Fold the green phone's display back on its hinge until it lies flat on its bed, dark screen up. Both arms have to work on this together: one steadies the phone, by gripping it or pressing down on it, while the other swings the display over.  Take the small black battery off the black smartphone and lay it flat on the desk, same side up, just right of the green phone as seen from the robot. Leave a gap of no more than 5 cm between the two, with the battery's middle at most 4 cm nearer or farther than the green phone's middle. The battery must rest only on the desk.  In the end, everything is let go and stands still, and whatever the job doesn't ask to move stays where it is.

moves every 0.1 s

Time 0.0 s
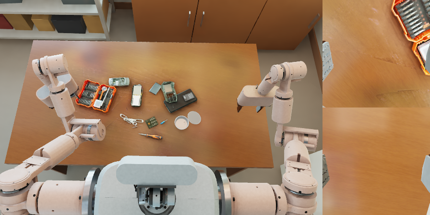C568 R606787356501600497600499499082e624753313 L398784362500600501574499567082e421752319

R485501501501499501500 L506502503501502498500
R470502503503499502500 L511503506501504497500
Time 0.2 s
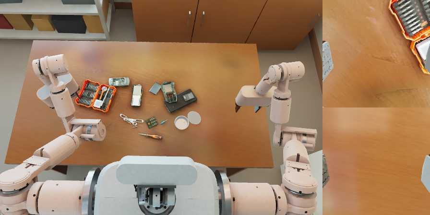C568 R602788357500600498600500499082e622753313 L399784363502600502575497566082e421752319

R451503504504498502500 L519506509502507495500
R436505505505497503500e470504505 L525507512502510493500
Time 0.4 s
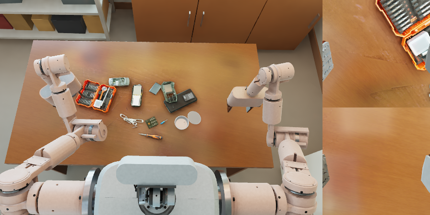C568 R591789357499600501600501500082e616755313 L404785365506600503579493561082e423751319

R429505506505496504460e469502504 L531509515503511491460
R429504505505496504460 L535511517503513490460
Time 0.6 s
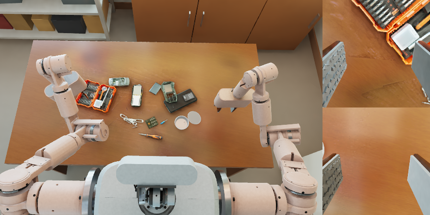C568 R576791358496600504600504503052e609756314 L411788368514599505583486553052e425751318

R428504505506497504460 L536510517503513490460
R428504505506496504460 L536510517503513490461e495504498
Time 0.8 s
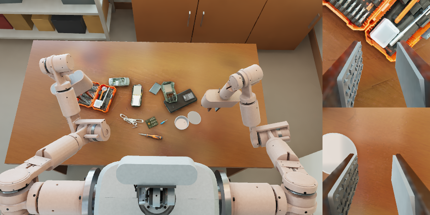C568 R561791359493599509600506505019e600757314 L420790372522597505587478544020e426751318

R428505504505496503472e462498500 L537510517504513489479e490505498
R428504504505497503490e463496500 L534511517504514490495
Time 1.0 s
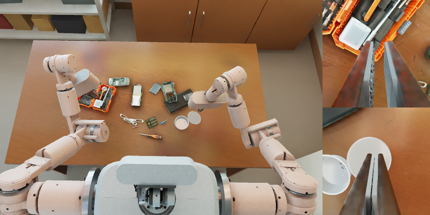C568 R546794360491599512599508507000e592757313 L428792375531595505589470534007e424752318

R429504505506496503500 L534511517503513490500
R427504505506496504500 L535510517503513490500
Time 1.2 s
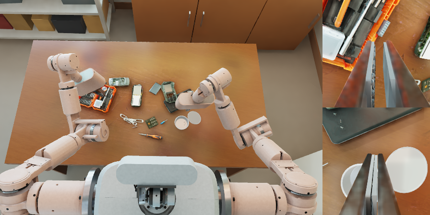C568 R532795361489598516599510510000e583756312 L436794379538592504589462524006e424752318

R427504504505496504500 L533509516503512491500e484501503
R428503503505497504500 L530509514503511492500e480502504
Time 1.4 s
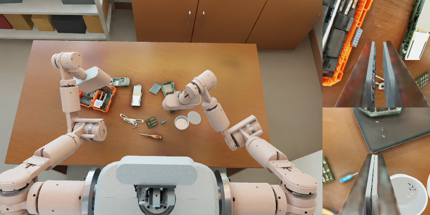C568 R517796362486597519598512512000e575755311 L443795382545589503588455515006e421751319

R428503503505497504500 L524509512503510493500
R428504503505496503500e466482500 L523507512502509493500
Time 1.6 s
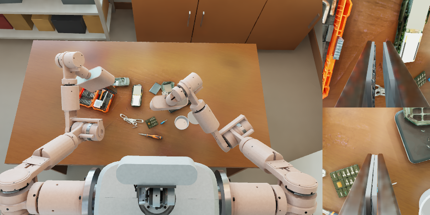C568 R502798363483596522598514515000e567752310 L449798384550587500587450508006e419751320

R435503503505497503500e471479503 L520505511502508494500
R442501504505497503500 L517504510502506495500e485496507
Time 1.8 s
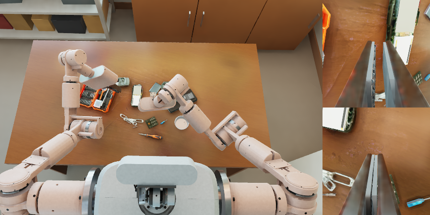C568 R489799363480595525597516517000e561748310 L453798387554584499584446502006e418750322

R453501503504498502500 L514504508501505496500e484497506
R461500502503498502500 L509505506501505497500
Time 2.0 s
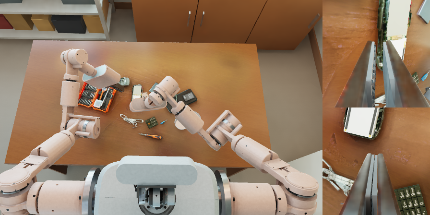C568 R480799363479594527597517518000e556745310 L456800388556583497583444499006e415749323

R472500502502498501500e501470524 L507503505501503497500
R483498505503498500500 L505501504501502498500
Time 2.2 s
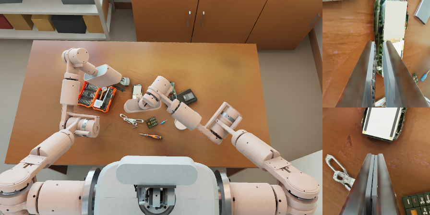C568 R474800363477593528597517519000e556739315 L458800389557582496582443496006e414748324

R493497505 L503500503
R499497504 Le493500501
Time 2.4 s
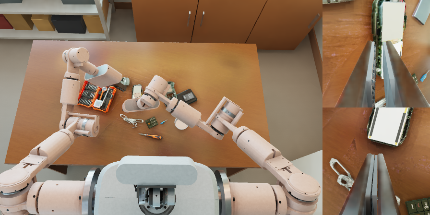C568 R473799364477593529596517520000e557736317 L459800389558582496581442496006e414748324

R500498503 Le493501500
R500499502 L498501500
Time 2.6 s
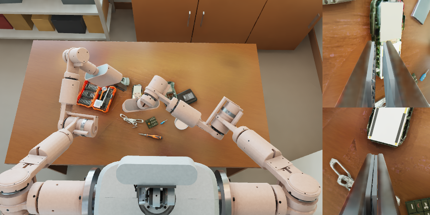C568 R473799364477593529596517520000e557736317 L459800389558581496581442495006e413748324

R499499502
R499499502
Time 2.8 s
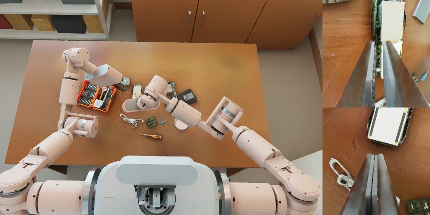C568 R473800364478593529596517520000e557736317 L459800389558582496581442495006e413748324

hold
hold
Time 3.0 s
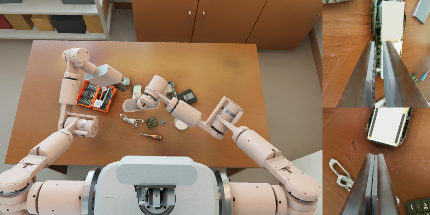C568 R473799365478593529596517520000e557735318 L459800389558582496581442495006e413748324

hold
R496509504502501500500 L504508503
R492520509504501501500 L509517505
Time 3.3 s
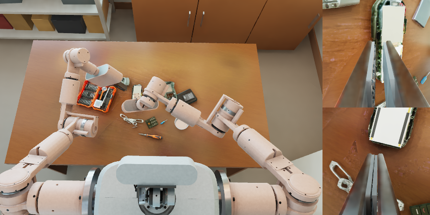C568 R472802365477592531596518520000e558734319 L459802390558581497581442496006e413748324

R496523504506500501500 L510519504499499500500
R499524495506501500500 L510517504
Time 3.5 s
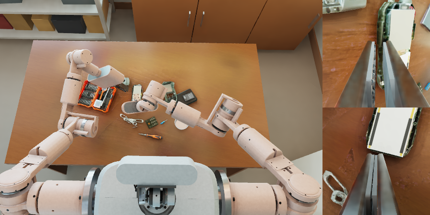C568 R471805367477591535597517520000e558734319 L460806391558582497582442497006e413748324

R500522494503500500500 L508514504e494500501
R500518497 L507512504e492501501
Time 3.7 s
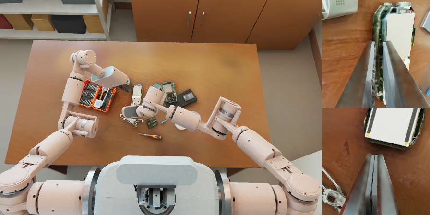C568 R471810365476590537596517520000e559737317 L464808392558581497581442496006e413747325

R501510503 L504509502
R501504508 L502507501500499500500
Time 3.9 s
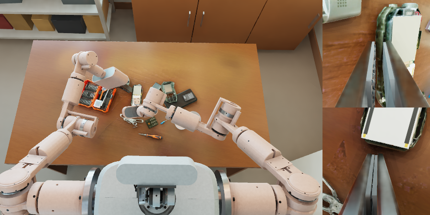C568 R471813366476590537596517520000e559738317 L464811392558581497581442497006e412747325

R500501505 L501503501
R500500501
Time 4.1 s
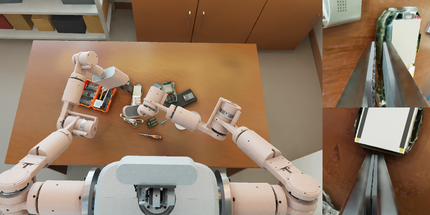C568 R472813367477590537597517520000e559738317 L464811393558581497581442497006e412747325

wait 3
L501500500
L502501500
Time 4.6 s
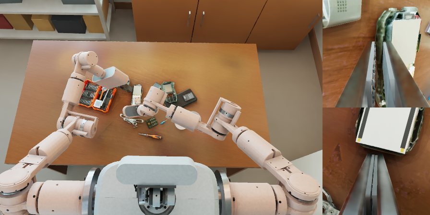C568 R472813367477590537597517520000e559738317 L464811393558581497581442497006e412747325

L502501500
L501502500
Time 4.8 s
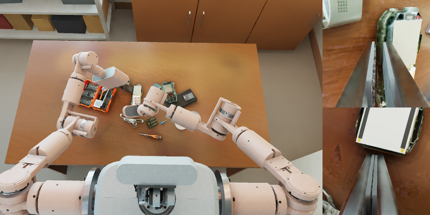C568 R472813367477590537597517520000e559738317 L464812393558581497581442497006e412747325

L501504500e492502500
L500504500e491502500
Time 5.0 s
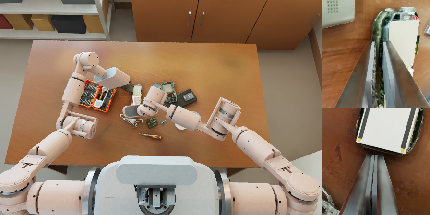C568 R471813367477590537597517520000e559738317 L466812393558581497581442497006e411747325

L498505500
L499504500
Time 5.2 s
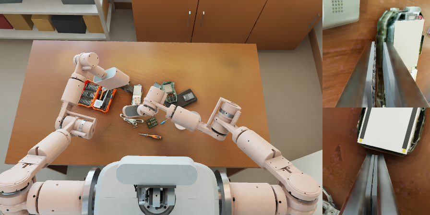C568 R471813367477590537597517520000e559738317 L466813393558581497581441497006e410747325

L500503499
L500503499
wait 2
L499501500
hold
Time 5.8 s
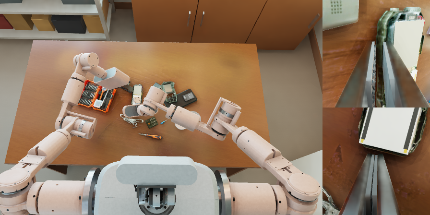C568 R471813367476590537597517520000e559738317 L466813393559581497581441497006e410747325

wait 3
R501501501
R502502502
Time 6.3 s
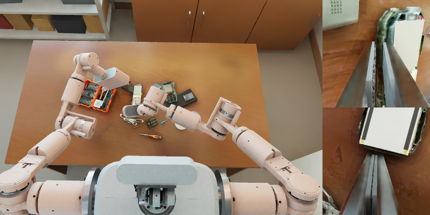C568 R471813367476590537596517520000e558738317 L466813393559581497581441497006e410747325

R502501503
R501500503
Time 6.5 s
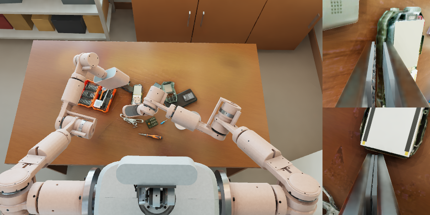C568 R471813368476590537596517521000e559738317 L466813393559581497581441497006e410747325

R500497503
R500494503
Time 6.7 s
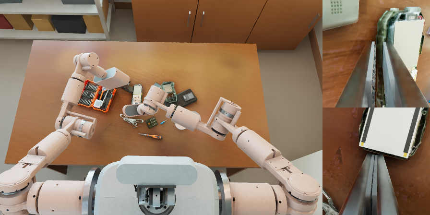C568 R471812368476590537596517520000e558737317 L466813393559581497581441497006e410747325

R500491503
R501490504
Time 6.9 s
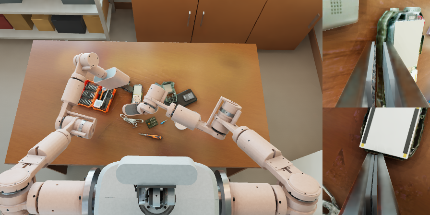C568 R471811368476590536596517520000e559737318 L466813393559581497581441497006e410747325

R501488507501500502500
R500487510501500503500
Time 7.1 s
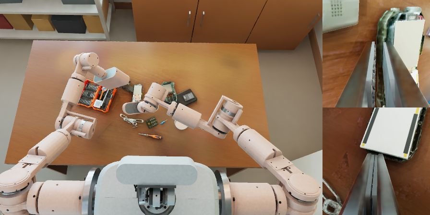C568 R471808369475589537596519520000e560736318 L466813393559581498581441497006e410747325

R501485516501500503500 L499501499
R502482520501500504500
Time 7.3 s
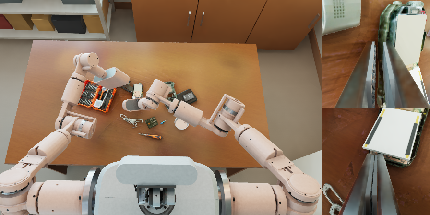C568 R471806371473589537596521521000e560735319 L466813393559581498581441497006e410747325

R502485524500500504500 L500502498
R503490526500500504500
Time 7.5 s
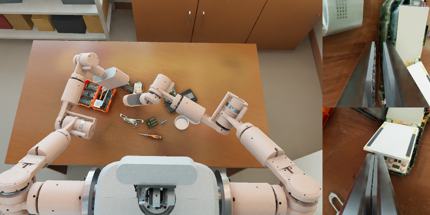C568 R471801377469588537594525522000e562733322 L465813394558581498581442497006e410747325

R503496526500501505500
R504503526500501504500
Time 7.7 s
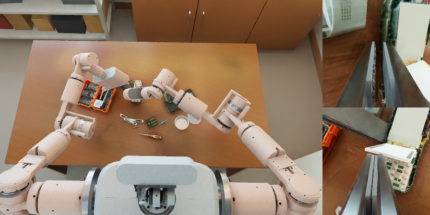C568 R470798383465586538593528522000e563732323 L465813394558581499581442497006e409747325

R500500500500500500500 L500500500
R500500500500500500500
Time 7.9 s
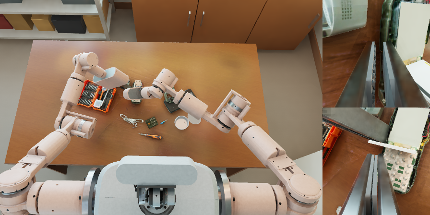C568 R470798382465586538593528522000e563732323 L465813394558581498581442498006e409747325

R497495500
R499497500
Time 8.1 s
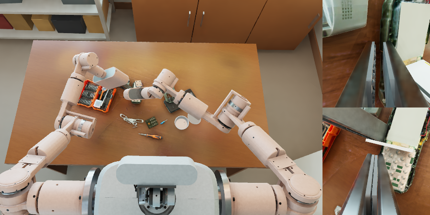C568 R470798382465586538593528523000e563733323 L465813394558581498581442498006e409747326

hold
hold
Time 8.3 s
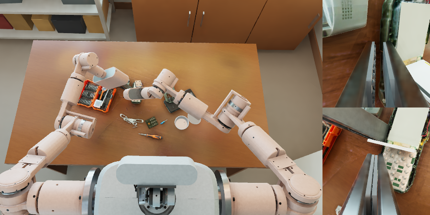C568 R470798382465586538593528523000e563733323 L465813394558581498581442498006e409747326

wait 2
R501503498500501499500
R503506495499502498500
